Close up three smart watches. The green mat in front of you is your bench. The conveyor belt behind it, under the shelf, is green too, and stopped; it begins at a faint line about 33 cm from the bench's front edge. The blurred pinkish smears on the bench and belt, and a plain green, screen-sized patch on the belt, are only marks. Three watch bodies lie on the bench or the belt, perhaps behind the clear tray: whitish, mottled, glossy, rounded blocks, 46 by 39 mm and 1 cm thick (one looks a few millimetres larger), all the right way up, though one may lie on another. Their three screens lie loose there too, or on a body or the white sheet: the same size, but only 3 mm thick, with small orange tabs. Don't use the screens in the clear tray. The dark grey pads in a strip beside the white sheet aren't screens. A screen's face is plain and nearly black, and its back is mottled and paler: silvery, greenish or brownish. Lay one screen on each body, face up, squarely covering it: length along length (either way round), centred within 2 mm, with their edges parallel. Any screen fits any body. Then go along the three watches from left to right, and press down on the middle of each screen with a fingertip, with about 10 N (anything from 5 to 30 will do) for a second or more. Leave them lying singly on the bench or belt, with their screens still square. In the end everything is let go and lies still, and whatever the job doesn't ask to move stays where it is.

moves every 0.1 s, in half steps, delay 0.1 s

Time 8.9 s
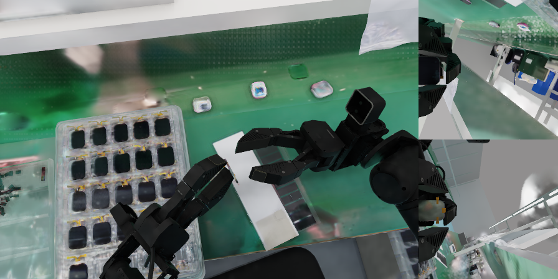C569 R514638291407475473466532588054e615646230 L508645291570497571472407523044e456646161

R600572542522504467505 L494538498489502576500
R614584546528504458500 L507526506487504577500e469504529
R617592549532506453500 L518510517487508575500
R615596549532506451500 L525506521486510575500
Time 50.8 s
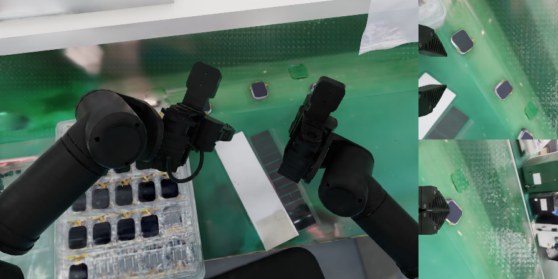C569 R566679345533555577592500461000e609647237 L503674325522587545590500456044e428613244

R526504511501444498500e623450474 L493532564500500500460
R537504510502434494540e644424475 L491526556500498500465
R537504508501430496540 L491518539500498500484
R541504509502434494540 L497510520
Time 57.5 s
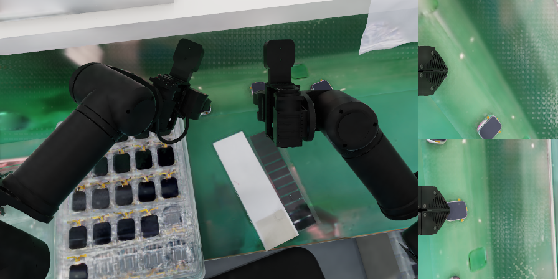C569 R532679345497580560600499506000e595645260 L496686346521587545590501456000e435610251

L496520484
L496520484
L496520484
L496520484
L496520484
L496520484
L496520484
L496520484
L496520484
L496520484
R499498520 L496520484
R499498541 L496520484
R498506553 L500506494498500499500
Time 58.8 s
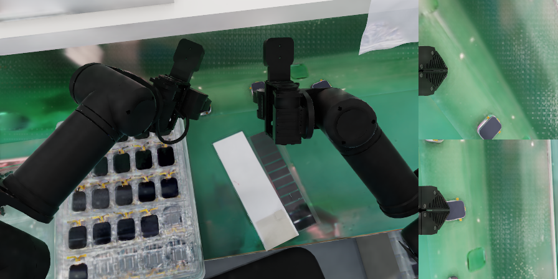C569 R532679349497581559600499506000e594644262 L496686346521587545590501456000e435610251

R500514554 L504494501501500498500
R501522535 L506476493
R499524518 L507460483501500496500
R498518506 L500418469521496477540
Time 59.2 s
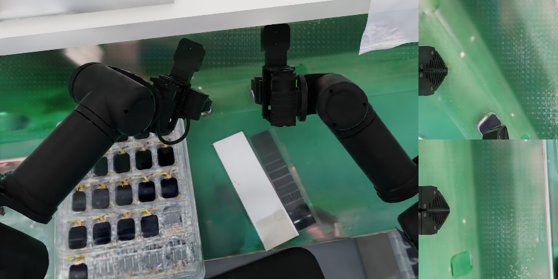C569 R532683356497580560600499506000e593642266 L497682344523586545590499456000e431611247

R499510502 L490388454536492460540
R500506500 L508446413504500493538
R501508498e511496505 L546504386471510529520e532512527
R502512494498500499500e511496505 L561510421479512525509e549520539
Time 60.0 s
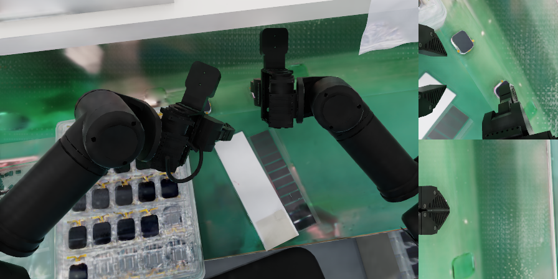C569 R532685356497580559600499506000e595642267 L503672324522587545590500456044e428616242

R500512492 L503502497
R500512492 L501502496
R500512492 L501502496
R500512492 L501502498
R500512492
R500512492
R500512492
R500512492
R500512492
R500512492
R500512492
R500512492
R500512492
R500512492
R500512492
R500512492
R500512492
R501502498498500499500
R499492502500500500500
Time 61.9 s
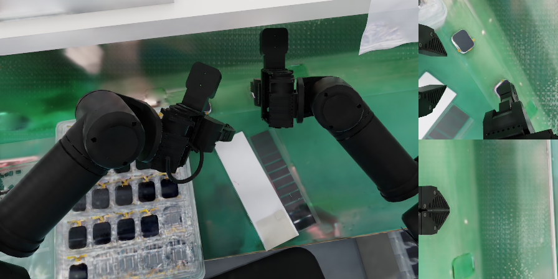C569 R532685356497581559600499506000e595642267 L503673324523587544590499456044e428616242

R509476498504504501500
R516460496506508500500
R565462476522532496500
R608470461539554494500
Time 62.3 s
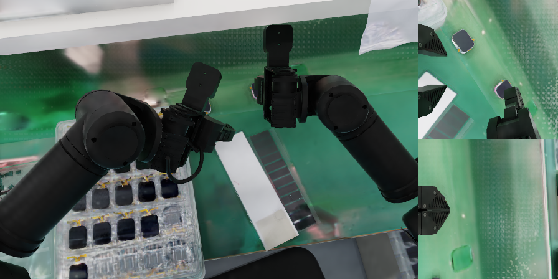C569 R539678357507575566600497494000e597644262 L503673324523587544590499456044e428616242

R623504437539556494500
R623522432535552495500
R594522447520534495500e509520401
R561516461509518496500e497514427
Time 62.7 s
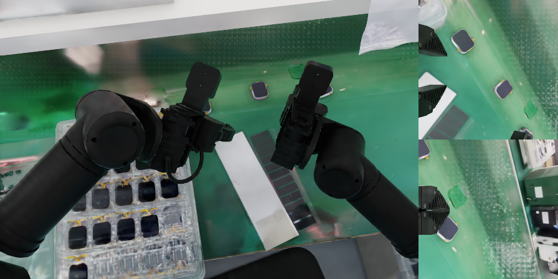C569 R562678347535555576591498459000e602649244 L503673324523587544590499456044e428616242

R530504481504510501500
R510504492
hold
hold
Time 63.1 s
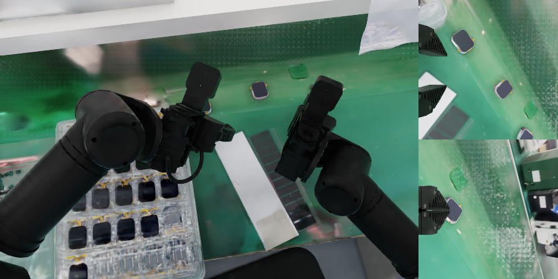C569 R566679344538554575589499455000e602650238 L503673324523587544590499456044e428616242

hold
R510498517
R518498534
R528502549
R530508556
R525516544e493500517
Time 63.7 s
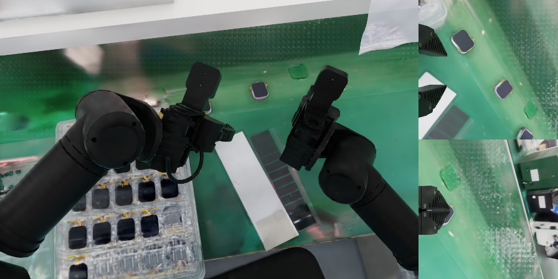C569 R570680353538554575589500455000e602649241 L503673324523587544590499456044e428616242

R520520533e492500508
R510522515
R506518508
R501510504
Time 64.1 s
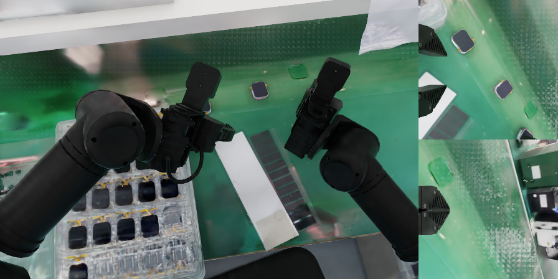C569 R573683357538554575589500455000e601649243 L503673324523587544590499456044e428616242

R499506502
R498506499
R498508499
R497512495
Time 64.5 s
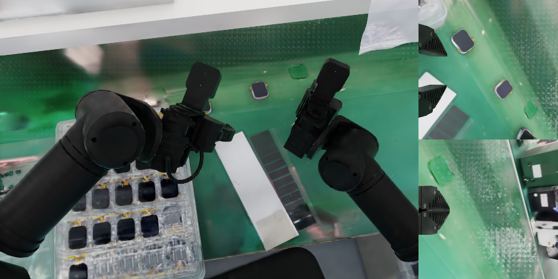C569 R573684357538554575589500455000e601649243 L503673324523587544590499456044e428616242

R496516493496498499500
R494518490494498498500
R495522488494498498500
R495520488494498500500e508498502
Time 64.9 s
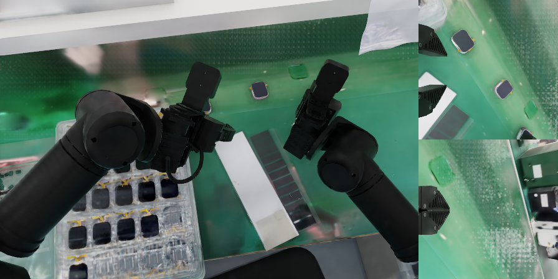C569 R573685357538554575589500455000e601649243 L503673324523587544590499456044e428616242

R495520488494498500500e508498502
R495520488494498498500
R495520488
R494520490
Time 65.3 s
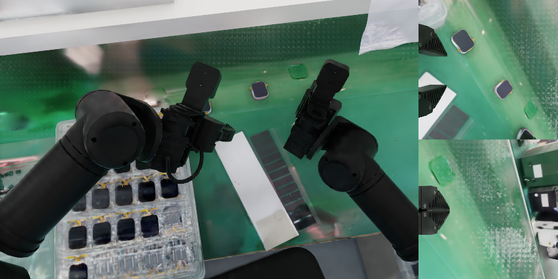C569 R573685357538554575589500455000e602649243 L503673324523587544590499456044e428616242

R494520490
R494520490
R495520488
R495520488
R496520491
R494520490
R495520488
R495520488
R494520490
R496520491
R495520488
R495520488
R494520490
R497506495498498499500
R499494502500500500500
R497482497
R494472492
R481472464498498499540
R468478435496498499540
R466492437496496501539
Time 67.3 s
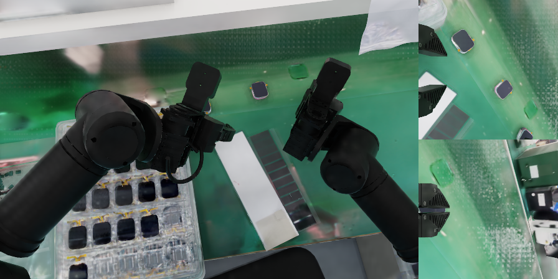C569 R570679350539555574589498454025e601649241 L503673324523587544590499456044e428616242

R473498455498498501521e487508465
R492500477498500499509e487506478
R494502490
hold
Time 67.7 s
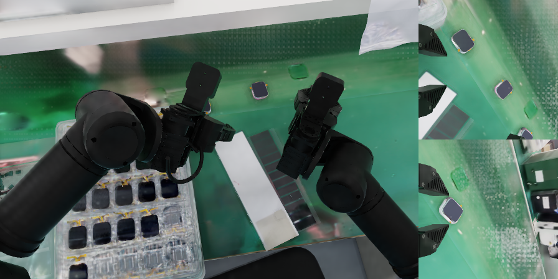C569 R567679345538556574590498455045e600650237 L503673324523587544590499456044e428616242

hold
hold
hold
hold
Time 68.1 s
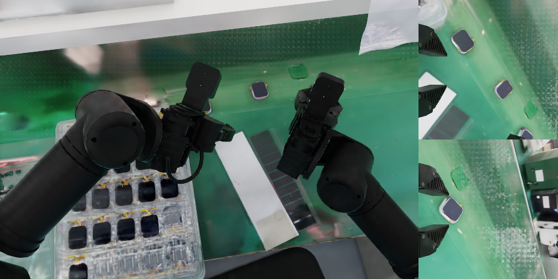C569 R567679344538556574590498455045e600650237 L503673324523587544590499456044e428616242

hold
hold
hold
hold
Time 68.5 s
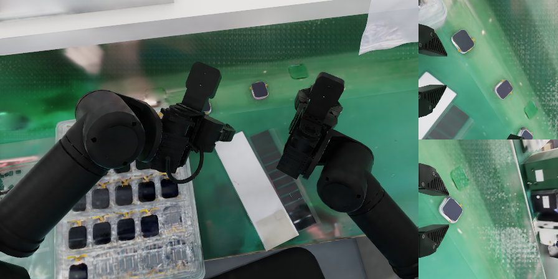C569 R567679345538556574589498455045e600650237 L503673323523587544590499456044e428616242

hold
hold
hold
hold
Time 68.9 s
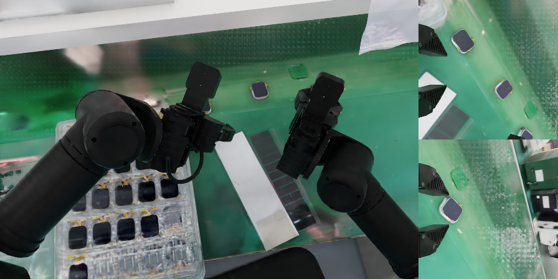C569 R567679345538556574589498455045e600650237 L503673323523587544590499456044e428616242

done
